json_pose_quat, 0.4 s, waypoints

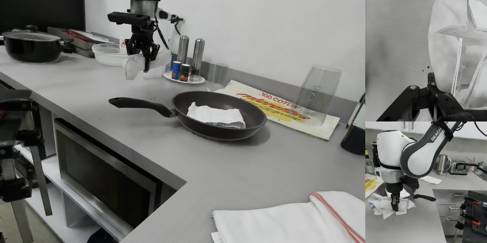R 526 278 120, 0 -3 -100, -62 78 -2, 43. Camera 314 -510 312, 42 80 -43, 91 -40 14
{"arm": {"position": [0.526, 0.278, 0.120], "rotation": [0.005, 0.329, -0.944, 0.012], "gripper": 0.043}}

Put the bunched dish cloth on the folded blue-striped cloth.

{"arm": {"position": [0.614, 0.153, 0.124], "rotation": [0.001, 0.063, -0.998, -0.003], "gripper": 0.005}}
